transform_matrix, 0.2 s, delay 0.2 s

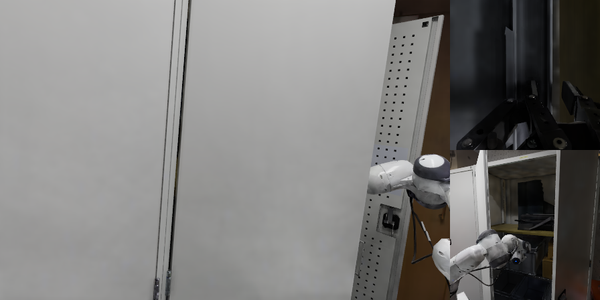R 729 192 290, 72 70 0, 1 0 100, 33. Camera -128 998 658, 80 -60 -11, -59 -80 9
matrix: -0.698 0.007 0.716 0.729 0.716 -0.005 0.698 0.192 0.009 1.000 -0.002 0.290; gripper: 0.033

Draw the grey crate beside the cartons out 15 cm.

matrix: -0.699 0.006 0.716 0.727 0.716 -0.003 0.699 0.191 0.007 1.000 -0.002 0.290; gripper: 0.000
